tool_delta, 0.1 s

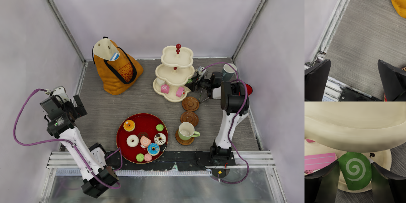R 204 902 666, -78 21 59, 60 -1 80, 48. L -421 719 366, -32 64 70, 91 1 42, 86. Camera 963, -4 86 50, 100 4 0

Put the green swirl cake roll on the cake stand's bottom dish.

R492501513497500501493 L500500500500500500501
